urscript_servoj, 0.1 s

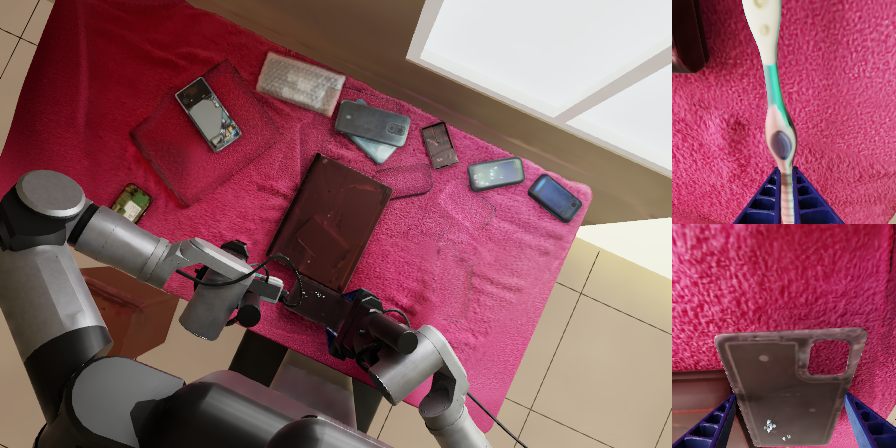R joints -10 -27 47 -125 -31 83 60, 156 9 41, -2 36 -93, -100 4 4, 72. L joints -48 65 -91 -137 34 83 83, 153 257 39, 4 17 -98, -100 -2 -5, 9. Camera 276 60 1075, 4 3 -100, 42 -91 -1
servoj([-0.1710, -0.4638, 0.8210, -2.1767, -0.5476, 1.4442, 1.0546]) # right
rq_move(77) # right
servoj([-0.8311, 1.1384, -1.5867, -2.3942, 0.5896, 1.4564, 1.4405]) # left
rq_move(232) # left

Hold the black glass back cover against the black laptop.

servoj([-0.1309, -0.4826, 0.8431, -2.1833, -0.5148, 1.4029, 1.0474]) # right
rq_move(108) # right
servoj([-0.8080, 1.1184, -1.6085, -2.3217, 0.5629, 1.4092, 1.4610]) # left
rq_move(255) # left
